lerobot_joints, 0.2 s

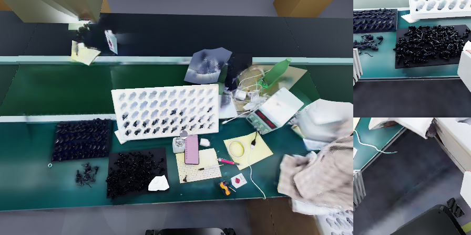R joints 110 -85 -58 -142 17 130 21, 361 -401 226, 58 1 -82, -52 -77 -37, 70. L joints -50 -88 105 -141 28 35 -20, 438 413 178, 93 2 -37, 1 -100 -3, 70. Torso joints 573. Base. Head 0 41. Camera 675 173 784, 38 -4 -93, 0 -100 5
{"right_j1.pos": 110.1, "right_j2.pos": -84.7, "right_j3.pos": -58.2, "right_j4.pos": -141.6, "right_j5.pos": 16.8, "right_j6.pos": 130.4, "right_j7.pos": 20.5, "right_grip.pos": 100, "left_j1.pos": -49.8, "left_j2.pos": -88.2, "left_j3.pos": 104.8, "left_j4.pos": -140.7, "left_j5.pos": 28.3, "left_j6.pos": 35.1, "left_j7.pos": -19.6, "left_grip.pos": 100, "t1.pos": 573.0, "forward.pos": 0.0, "left.pos": 0.0, "turn_left.pos": 0.0, "pan.pos": 0.0, "tilt.pos": 41.1}

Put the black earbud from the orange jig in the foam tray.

{"right_j1.pos": 110.1, "right_j2.pos": -84.7, "right_j3.pos": -58.2, "right_j4.pos": -141.6, "right_j5.pos": 16.8, "right_j6.pos": 130.4, "right_j7.pos": 20.5, "right_grip.pos": 100, "left_j1.pos": -49.8, "left_j2.pos": -88.2, "left_j3.pos": 104.8, "left_j4.pos": -140.7, "left_j5.pos": 28.3, "left_j6.pos": 35.1, "left_j7.pos": -19.6, "left_grip.pos": 100, "t1.pos": 573.0, "forward.pos": 9.2, "left.pos": 3.5, "turn_left.pos": 0.0, "pan.pos": 0.0, "tilt.pos": 41.1}
